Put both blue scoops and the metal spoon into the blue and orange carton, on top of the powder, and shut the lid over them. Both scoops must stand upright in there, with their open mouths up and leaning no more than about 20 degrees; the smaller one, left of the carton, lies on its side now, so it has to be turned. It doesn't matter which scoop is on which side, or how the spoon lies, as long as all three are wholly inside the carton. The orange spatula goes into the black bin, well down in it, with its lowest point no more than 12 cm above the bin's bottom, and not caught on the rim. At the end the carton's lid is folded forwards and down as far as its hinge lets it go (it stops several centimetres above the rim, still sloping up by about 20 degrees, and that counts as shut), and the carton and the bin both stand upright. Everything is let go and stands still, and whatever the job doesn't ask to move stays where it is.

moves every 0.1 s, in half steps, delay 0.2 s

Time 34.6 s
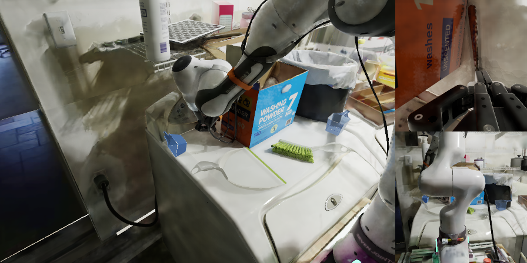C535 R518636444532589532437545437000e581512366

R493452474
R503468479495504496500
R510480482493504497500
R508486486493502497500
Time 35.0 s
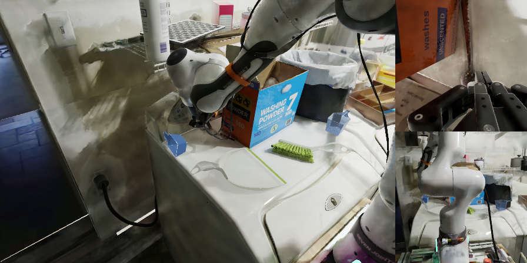C535 R514630442530589533436545437000e581511364

R505490492
R502494496
hold
hold
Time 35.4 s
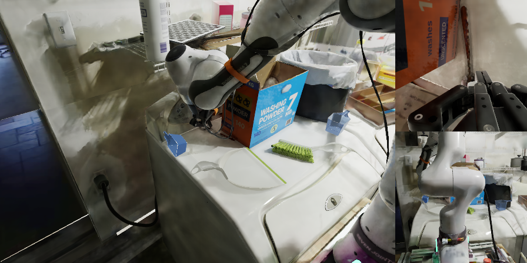C535 R515629440532590531436545437000e581510363

hold
hold
R509512518509502492500
R518522533518506484500
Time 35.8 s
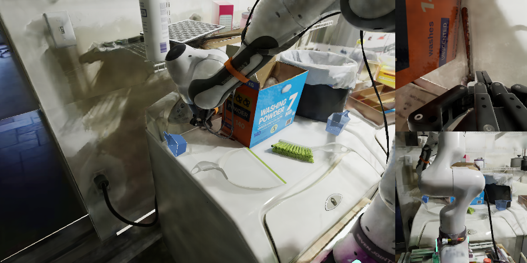C535 R515628440532590531437544437000e581510363

R526532550526506477500
R522542559531508474500
R518552555523506481500
R513556551517504489500
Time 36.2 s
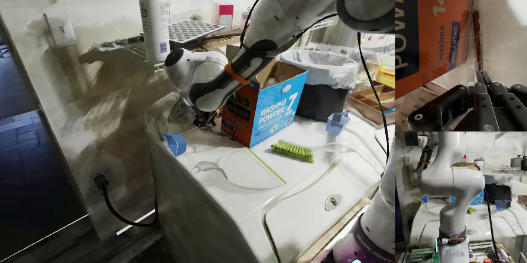C535 R520630444541584536440554441000e580512365

R507548542511502495500
R507536538511502498500
R499524529510500501500
R493518523510500501500
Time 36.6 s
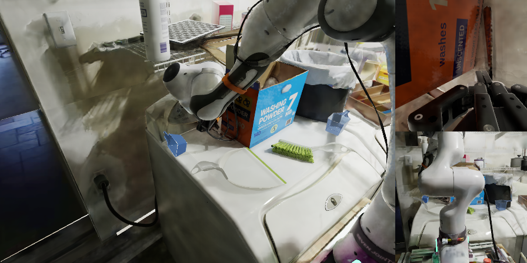C535 R524637448546580538442559444000e577516368

R487514517510498501500
R483514515508498502500
R469514503503500512500
R454514491498500523500
R441516478491502534500
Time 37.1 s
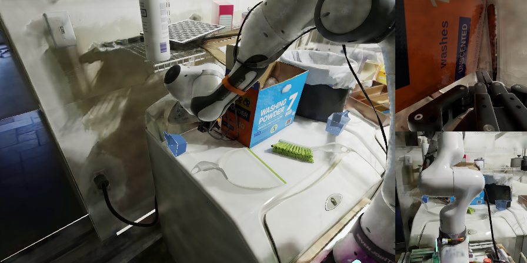C535 R523637449545581538442559444000e577516369

R438516468485504540500
R444514462482502539500
R450510461482500539500
R465508466487500529500
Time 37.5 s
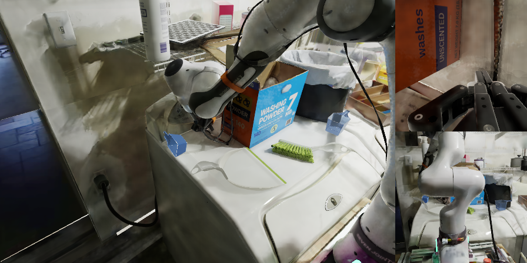C535 R515638446533589532433546442000e578516369

R477504474494498518500
R490474480493504523500
R494444483488508533500
R496436474485510540500
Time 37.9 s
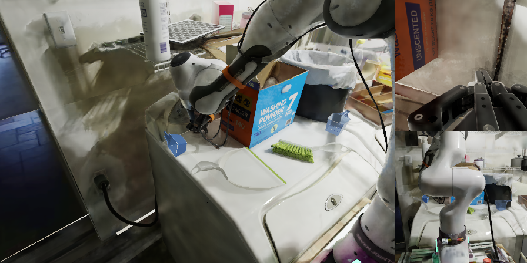C535 R510638443523594526427534441000e581514369

R500440465488512541500
R501460464494508528525
R501478467498504515525
R499494475501500509523
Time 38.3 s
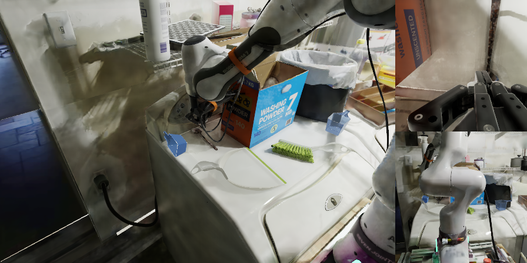C535 R508628439506598516419514444007e587509365

R498502485501500506514
R500506493503500505506
R501506497
R502504499
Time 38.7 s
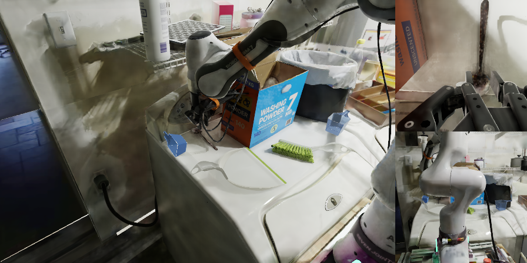C535 R508628437505599516419513444025e589507363

R502504499
R504504500
R504502500
hold
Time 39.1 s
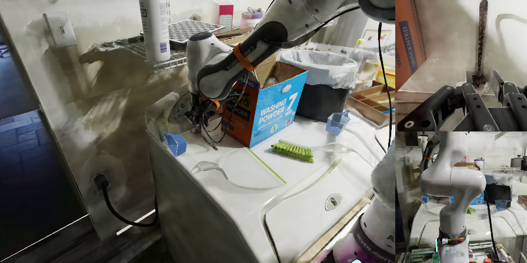C535 R508628437503599516418512443025e589507363

hold
hold
hold
hold
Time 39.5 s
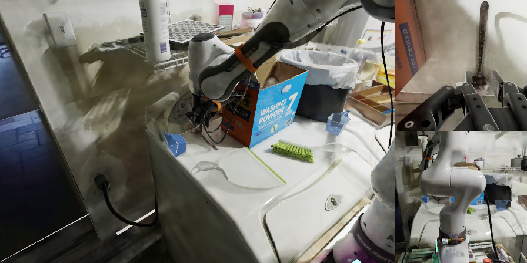C535 R508628437503599517418512443025e589507362

hold
hold
hold
R494526501498500501500
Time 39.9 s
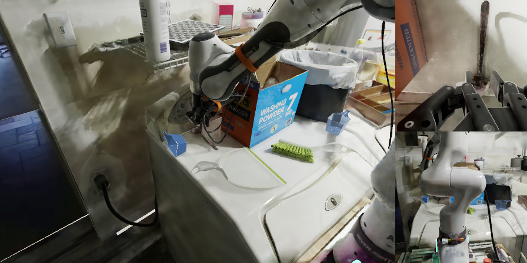C535 R509628437503599517418512444025e589507362

R492552503498500504500
R493562504
R494568509
R494556509
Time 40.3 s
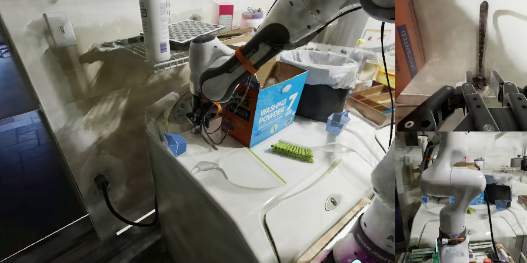C535 R509631436502599516418511444025e589507363

R492542510
R491526508
R489518509
R489512509502500499474
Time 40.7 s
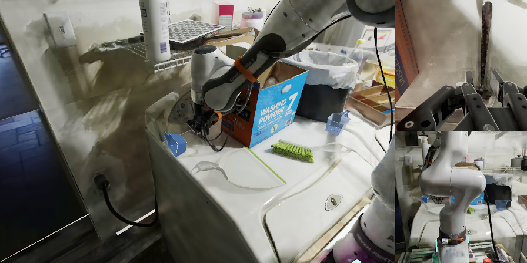C535 R509638437501599516418510444025e587510366

R492510510502500499474
R492508510500500500477
R492508510500500500486
R492508510500498500493
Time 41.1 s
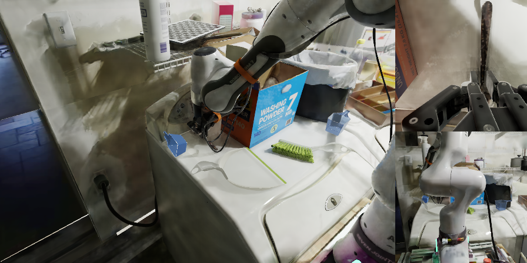C535 R509638437502599516417510445007e587510366

R492508510500498500493
R492508510500498500493
R492508510
R491508508
R491508508
R491508508
R495464496
R498418482
R500418481
R506428480
R513454480
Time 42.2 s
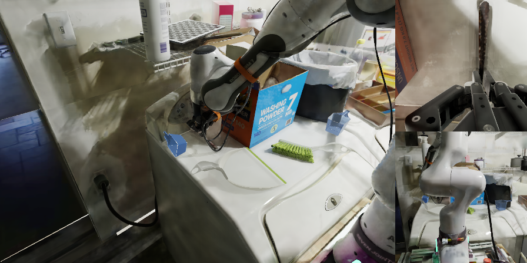C535 R507634437500598518417510445007e588509365

R518478480493498497493
R518492480492498495493
R516494483493498497493
R510492489
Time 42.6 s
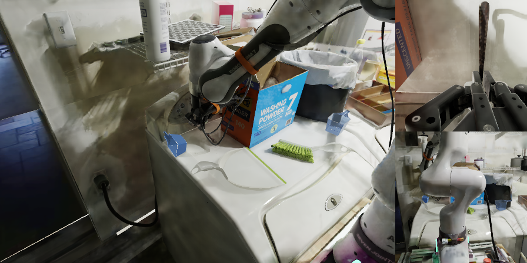C535 R508629435501599517417510445007e589506362

R505492492
R502494496
hold
hold
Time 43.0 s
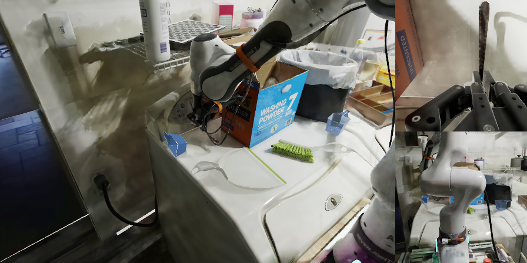C535 R509628434502599515418510444007e590506361

hold
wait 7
R513462483500510500493
R529424463500518500493
R543386445501526497493
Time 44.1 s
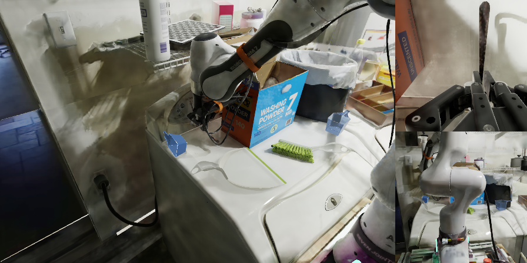C535 R509628434502599515417510444007e591504358

R557362432502530496493
R564356425504532495493
R568358423505532497493
R569364425505532497493
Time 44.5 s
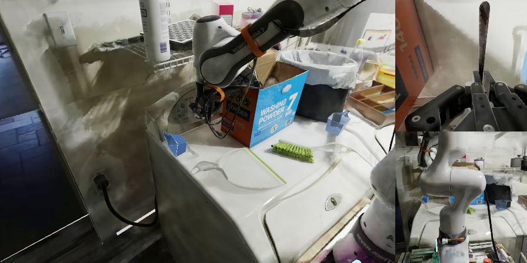C535 R515608425504599512411509456007e596499344

R567370426505534497493
R565372427504534495493
R561372427503534498493
R561372432503534498493
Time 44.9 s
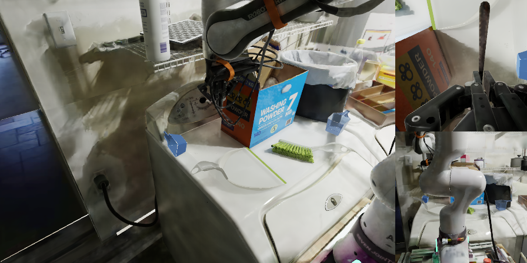C535 R522590416508599512406511468007e602495328

R562372436503536498493
R575374458503538498493
R585376478502540499493
R589402506500536500493
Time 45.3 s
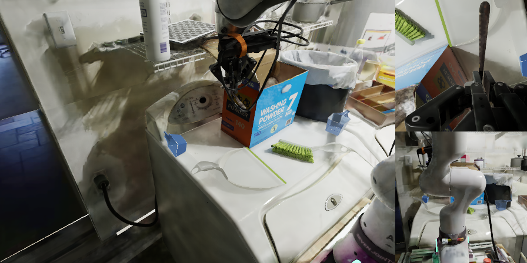C535 R532572406512599511402514483007e608496314

R586426529500534500493
R581448544500530500493
R555468539500522500493
R553478547500522500493
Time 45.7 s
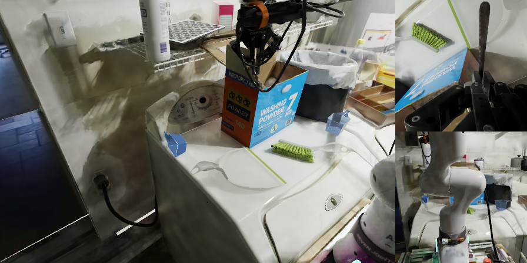C535 R545559406514599510401514498007e612497307

R558480556501522497493
R569480566501524497493
R555482558501520494493
R554490568501520494493
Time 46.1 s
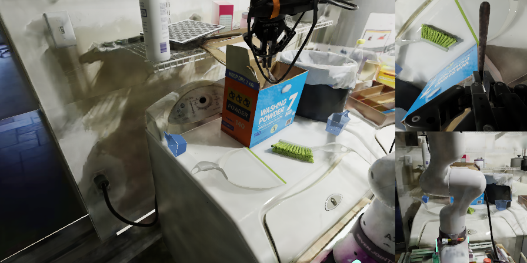C535 R555556412513599507401512508007e612497307

R552500576500520493493
R558506589500522493493
R544506579501520494493
R538512585501520494493
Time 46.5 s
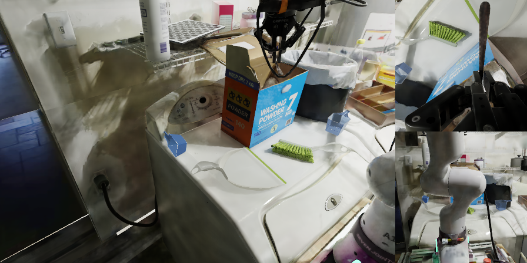C535 R562557418514599506402513514007e611496310

R535518591503520493493
R538524603504522495493
R530520590506518494493
R530522594504520495494
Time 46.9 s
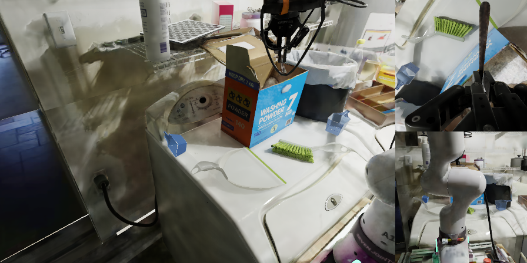C535 R568560428515599502404515523007e609495318

R532524598506520494493
R537526609506522494493
R531522591506518494494
R531524596506518494493
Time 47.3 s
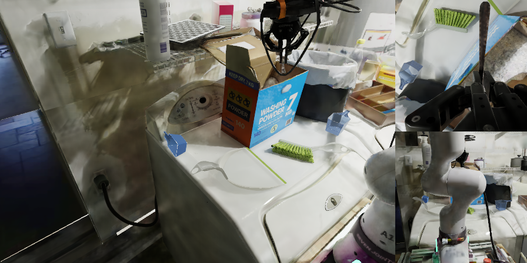C535 R572564436516599501406515529007e608495325

R533528599506520494493
R539530608506522494493
R531524591507518496493
R527540585507516496494
